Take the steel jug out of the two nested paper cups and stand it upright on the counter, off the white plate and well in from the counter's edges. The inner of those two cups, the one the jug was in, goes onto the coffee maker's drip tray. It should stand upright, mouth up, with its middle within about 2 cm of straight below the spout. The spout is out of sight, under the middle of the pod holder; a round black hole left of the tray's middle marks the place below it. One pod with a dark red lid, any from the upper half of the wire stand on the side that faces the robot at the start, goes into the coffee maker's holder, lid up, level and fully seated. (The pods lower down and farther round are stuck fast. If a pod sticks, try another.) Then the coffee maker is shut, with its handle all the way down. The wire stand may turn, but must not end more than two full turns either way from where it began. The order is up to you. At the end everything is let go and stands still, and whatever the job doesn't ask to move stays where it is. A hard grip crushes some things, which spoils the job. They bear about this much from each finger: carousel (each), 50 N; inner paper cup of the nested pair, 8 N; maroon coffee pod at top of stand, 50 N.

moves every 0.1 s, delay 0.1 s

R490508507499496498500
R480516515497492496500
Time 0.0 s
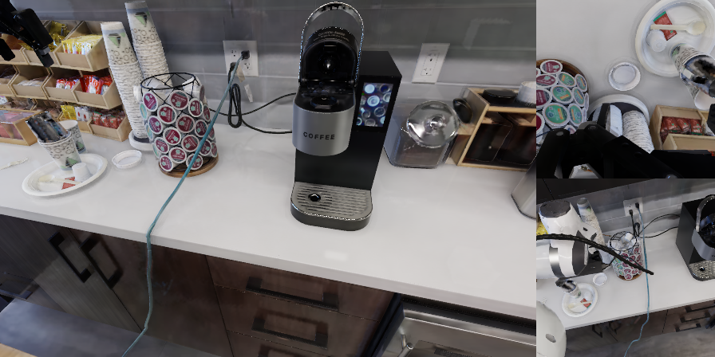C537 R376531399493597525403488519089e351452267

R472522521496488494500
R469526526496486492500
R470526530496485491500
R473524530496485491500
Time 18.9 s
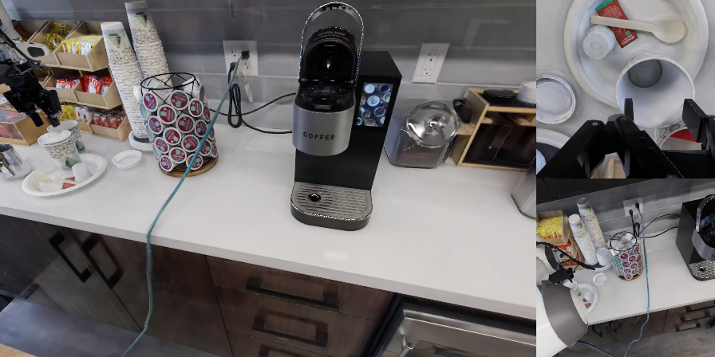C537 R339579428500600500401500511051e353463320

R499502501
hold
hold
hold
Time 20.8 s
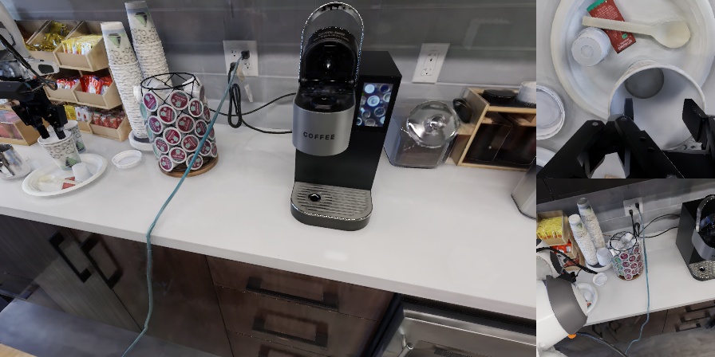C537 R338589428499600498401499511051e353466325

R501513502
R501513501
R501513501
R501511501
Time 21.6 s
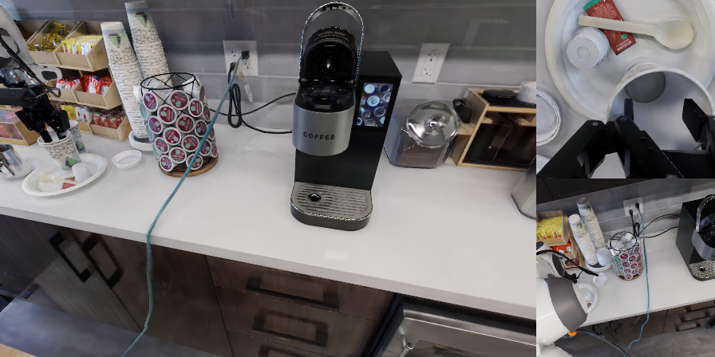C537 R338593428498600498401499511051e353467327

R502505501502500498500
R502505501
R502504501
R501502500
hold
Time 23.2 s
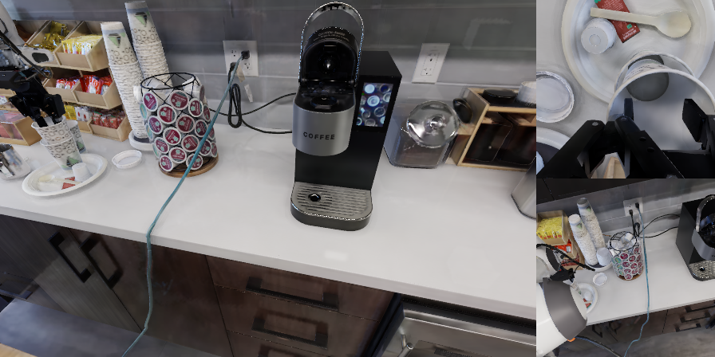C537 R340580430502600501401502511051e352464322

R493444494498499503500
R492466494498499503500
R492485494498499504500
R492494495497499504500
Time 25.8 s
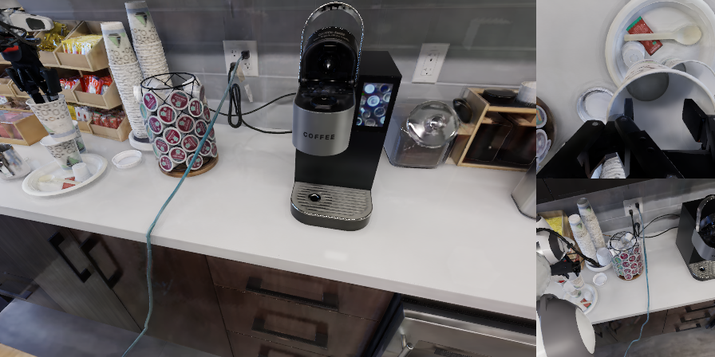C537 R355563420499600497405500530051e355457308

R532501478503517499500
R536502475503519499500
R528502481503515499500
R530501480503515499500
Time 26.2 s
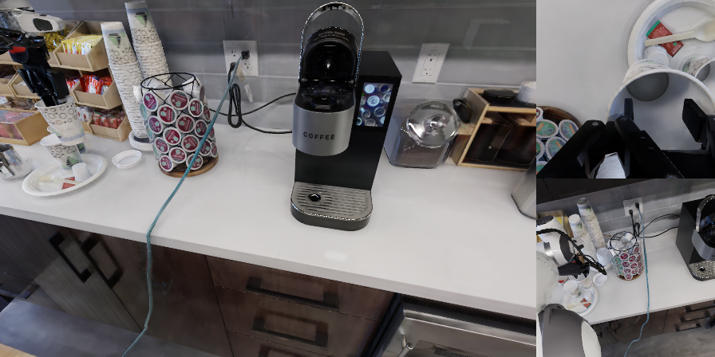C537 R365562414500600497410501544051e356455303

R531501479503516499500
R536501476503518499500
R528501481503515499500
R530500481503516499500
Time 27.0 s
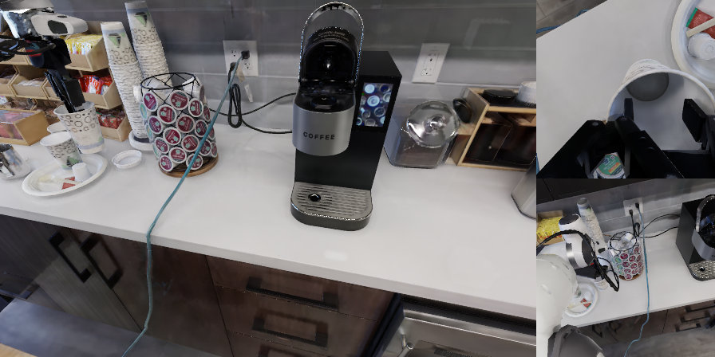C537 R385562403499600497425502567051e357453296

R531501481503516499500
R536501478503518499500
R529501483503515499500
R531502483503516499500
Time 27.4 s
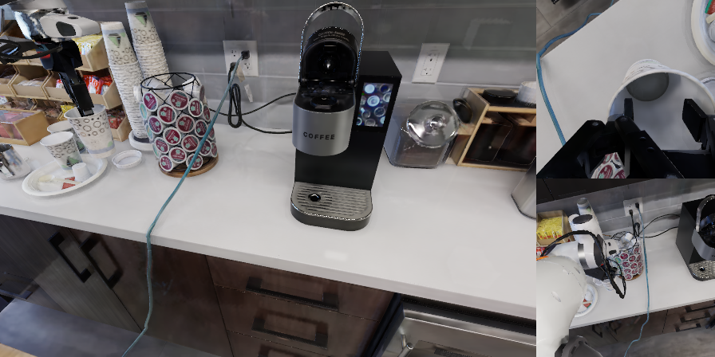C537 R395562397499600497435501576051e358453293

R532502483503518498500
R533503483503519498500
R538504482502521498500
R541505481502523498500
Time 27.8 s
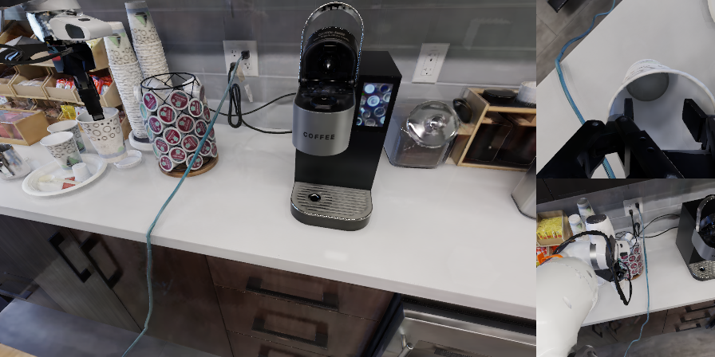C537 R405563392499600498448501585051e359453291

R534505486502520498500
R536507488502522498500
R538509489502524498500
R542512490501527498500
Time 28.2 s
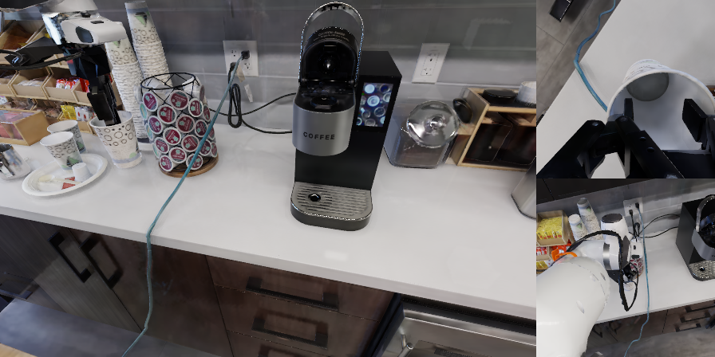C537 R416563386498600498465501594051e361453291

R545515491501529498500
R546516493501529498500
R547516496501530498500
R547516498501530498500
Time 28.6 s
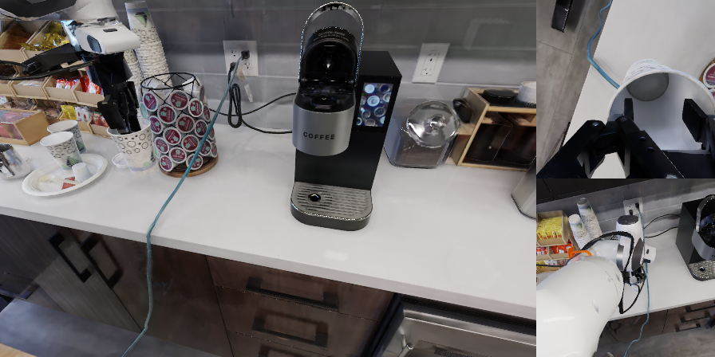C537 R427566381499600499491501600051e363453292

R547515499500530498500
R548515500500530499500
R548515500500530499500
R549516500500530498500
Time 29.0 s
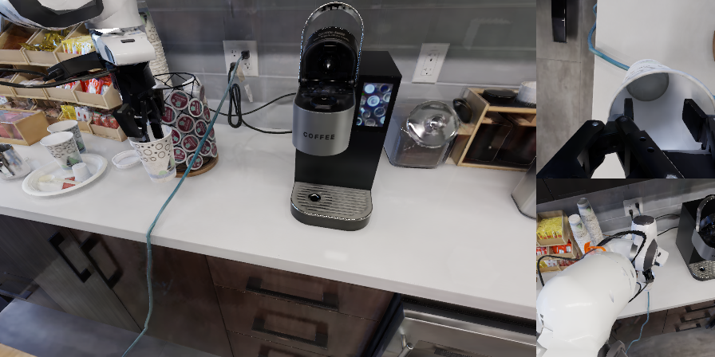C537 R439569378498600499519501598051e367455296

R550516499500530498500
R550516499500530498500
R550516498500530498500
R550516498500529498500
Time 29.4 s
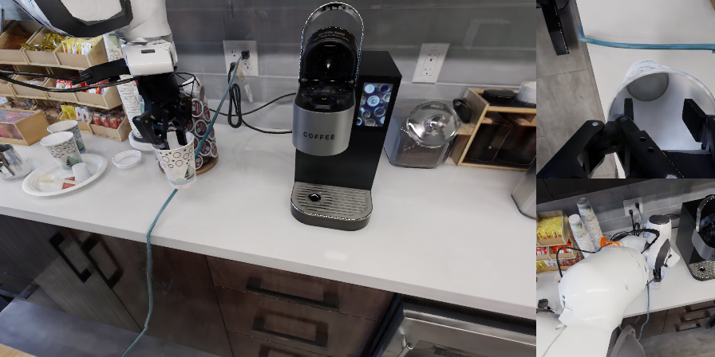C537 R451572376498600500546501589051e372457301

R550516498500529498500
R551516498499530498500
R551516497499530498500
R551520497499530498500
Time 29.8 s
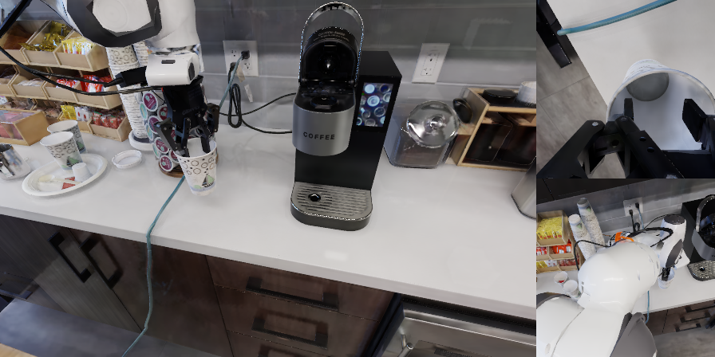C537 R463575373498600501568501573051e377460306

R549524496499529498500
R538520499499521498500
R527526502498514498500
R519528505499509498500
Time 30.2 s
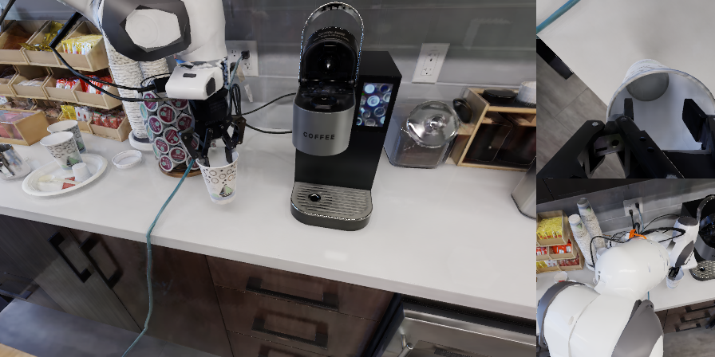C537 R474580370498600501584502555051e383465311

R514529506499507498500
R513528505499505497500
R512524504499505497500
R512518504499504497500
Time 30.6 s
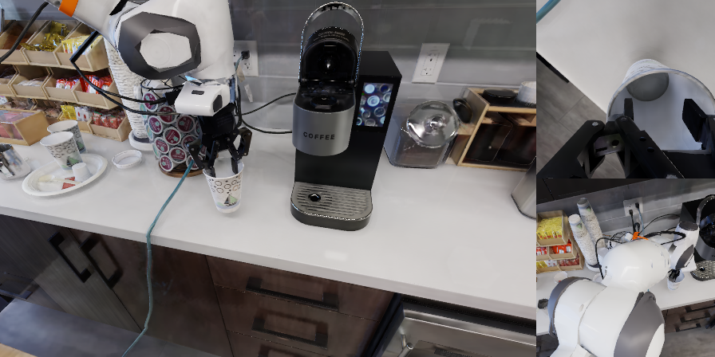C537 R475587371497600500586502551051e386468314

R510515504500503497500
R510513504500503497500
R509513504500503497500
R508514504500503498500
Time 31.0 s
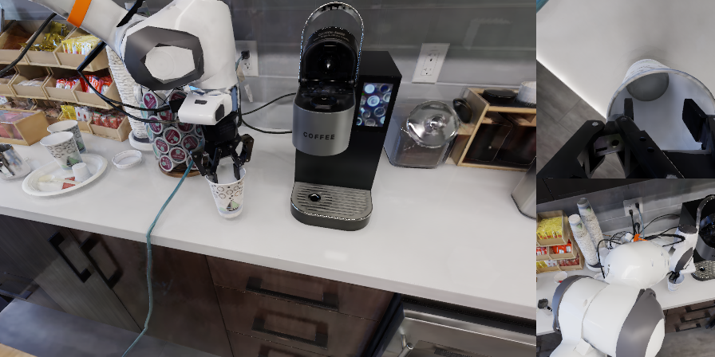C537 R476591371498600500587502550051e387469316

R508515504500502498500
R508513504500502498500
R508510504500502497500
R508507504500502497500
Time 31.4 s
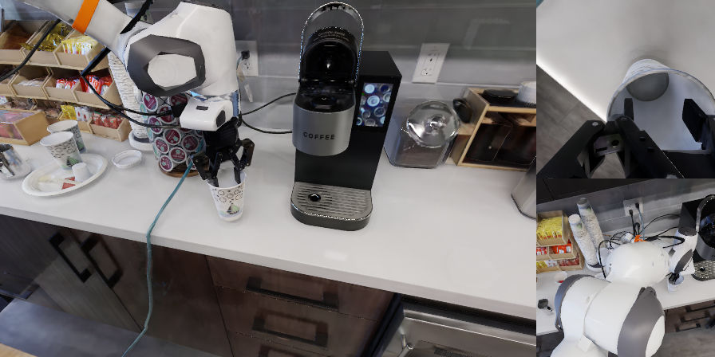C537 R476594371497600500587502549051e388470317

R508505504500501497500
R507504504
R507504504
R506504503
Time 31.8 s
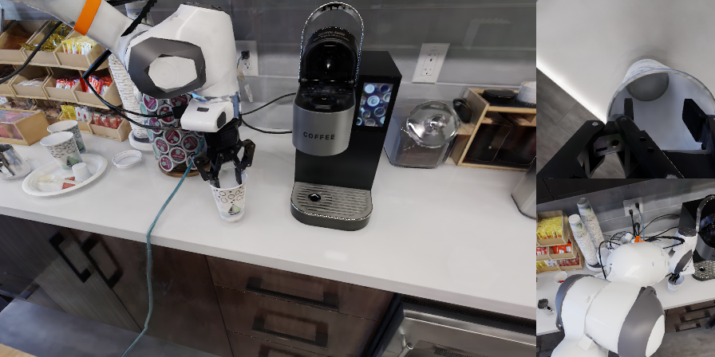C537 R477594371498600500587501549051e388471318

R504504503
R503502502
R501501502
hold
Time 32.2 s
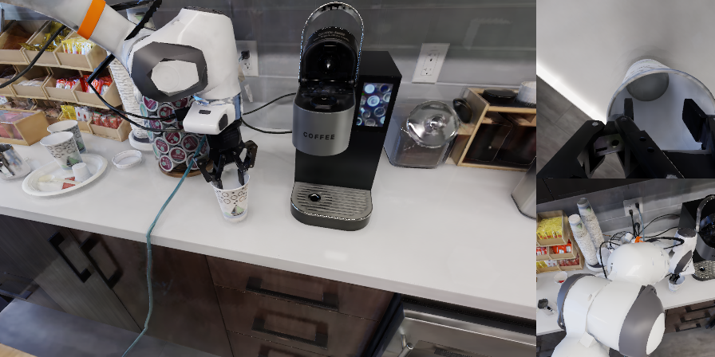C537 R478595372500600500587500549051e388471318

hold
hold
hold
hold
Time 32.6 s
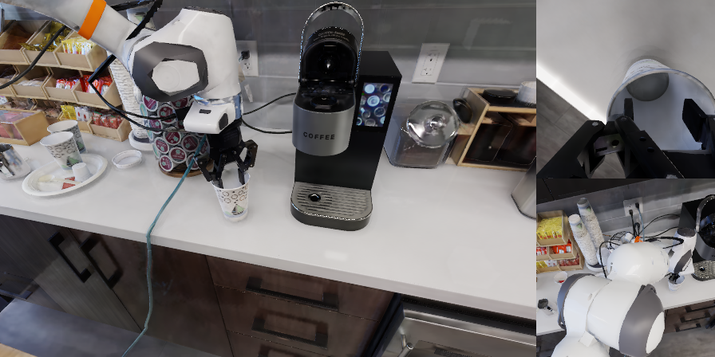C537 R478595372500600500588500548051e388472319

R500499498
R500499498
R500499498
R500499498
R500499498500500500492
R500499498500500500492
R500499498500500500494
R499499498
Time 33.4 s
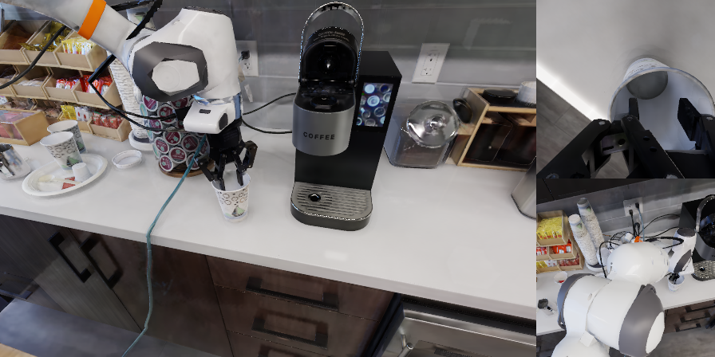C537 R478595372500600500588500548042e388472319

hold
R500500500
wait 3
R500478500
R500457499501501500500
R496453496509504500500
R491457491516508501500
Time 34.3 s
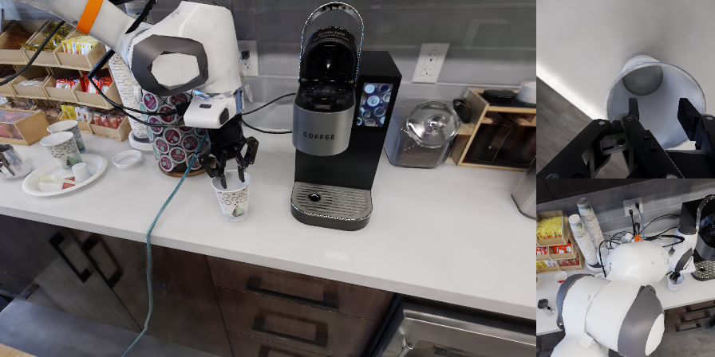C537 R480591373501600501588498548042e388470317

R485472487521510502500
R483486483525511502500
R482495482526511501500
R482499483526511500500
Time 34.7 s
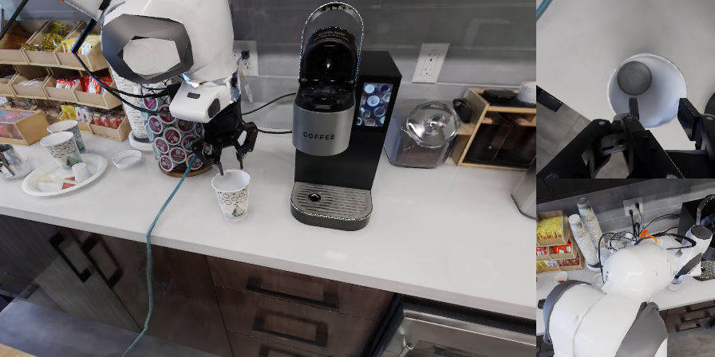C537 R479582370501598520593492537042e384464309

R481498484526510499540
R481496484526510499540
R482494483526511499540
R483492481526511498533
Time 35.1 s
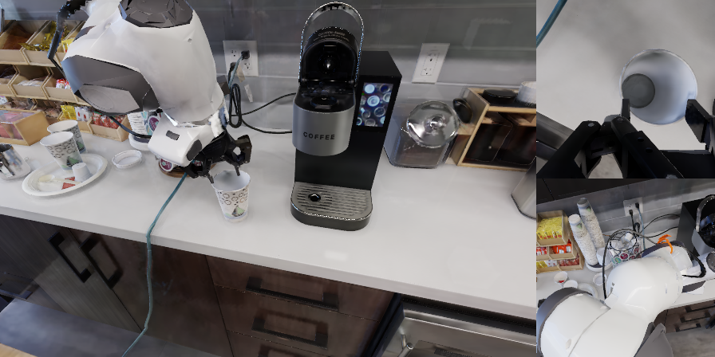C537 R476583366503590544597486522061e382461302

R484492480526511498523
R485492480526511497514
R485494483526511498505
R485494485526511498500
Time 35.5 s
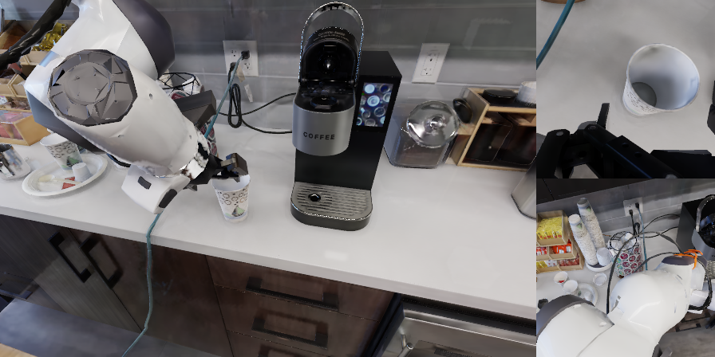C537 R473583360511575565598482505089e380459297

R488498489526511498500
R491501490526511498500
R495508494526512497500
R500515496526512497500
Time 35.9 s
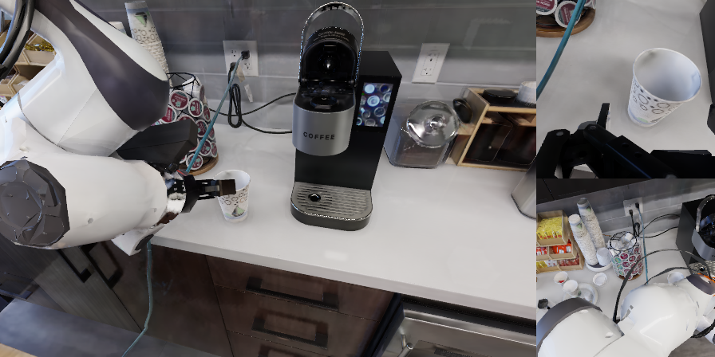C537 R469584357518557580598484489089e382459294

R504524499526513498500
R507531500525513498500
R509526499517510498500
R510526498515509498500
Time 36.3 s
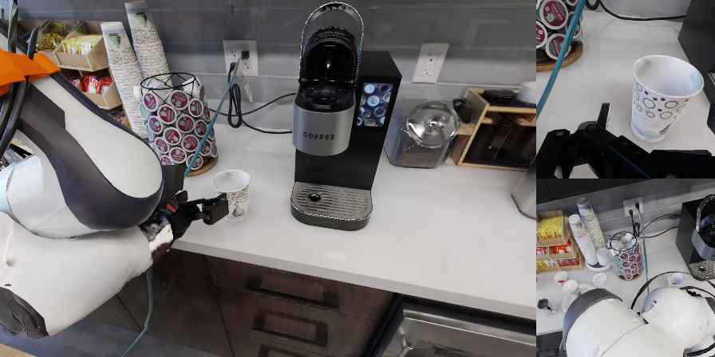C537 R468589358528534589596490473089e390463297

R510521500515509498500
R511518502515509497500
R510515501511507497500
R509514500509506498500
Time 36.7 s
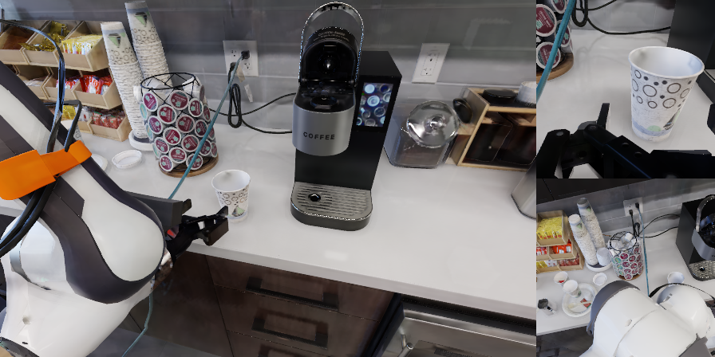C537 R468595358535521591594495465089e399470301

R511512500509506498500
R511510501509506498500
R511511500509506498500
R510512500508506498500
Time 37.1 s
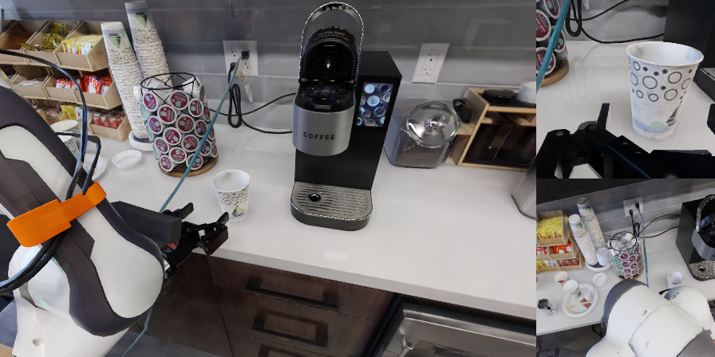C537 R469598358538514591592498461089e405475303

R510512500508506498500
R510510500507505498500
R509507499505504498500
R509505499503504498500
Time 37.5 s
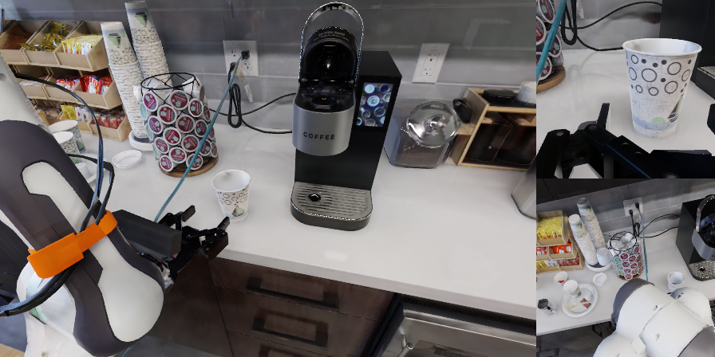C537 R469601359541508591591501459089e409480304

R509502499502503497500
R509500499501503497500
R508500499501503498500
R507501498501503498500
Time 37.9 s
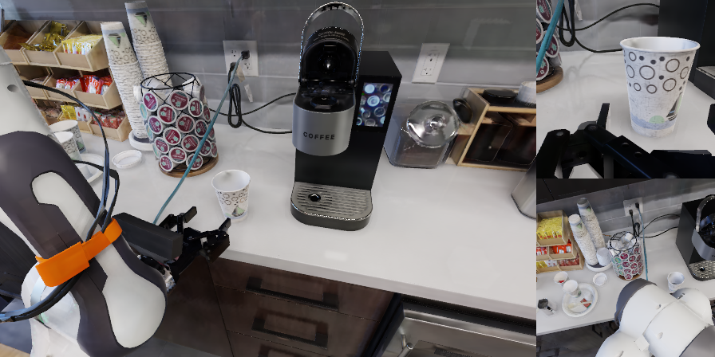C537 R470602359542506590591501458089e411481304

R504501499
R502502499
hold
hold
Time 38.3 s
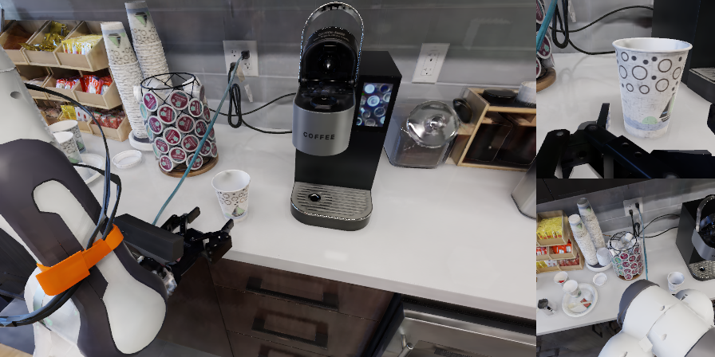C537 R471602358544505589590500456089e412482303

hold
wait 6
R506500514
R512500525
R514501529
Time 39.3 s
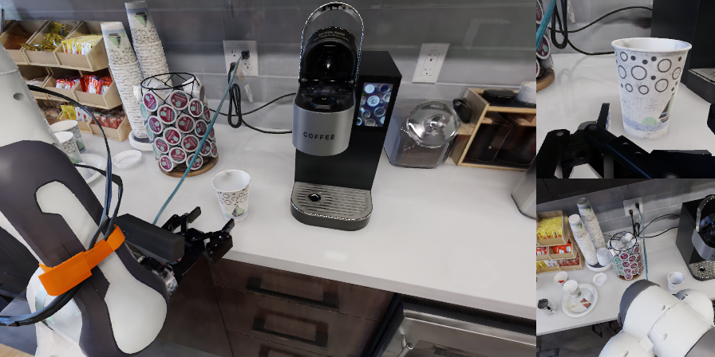C537 R472602360545504589589500455089e412482303

R514505532
R514507529498499502500
R513508526498499503500
R509508518498499503500
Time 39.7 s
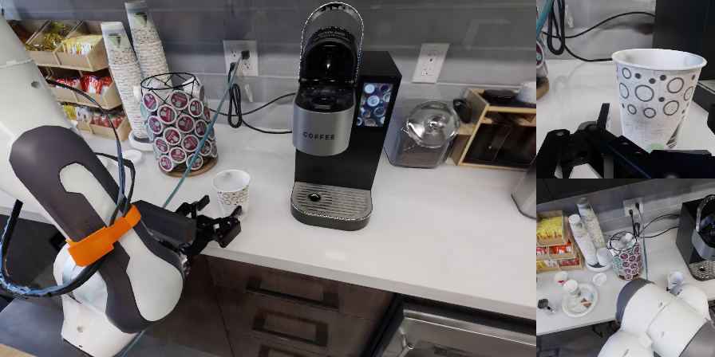C537 R476600368545503589589498455089e411483306

R508508515498499504500
R508508512499500504500
R508507512499500504500
R507507512499500503500
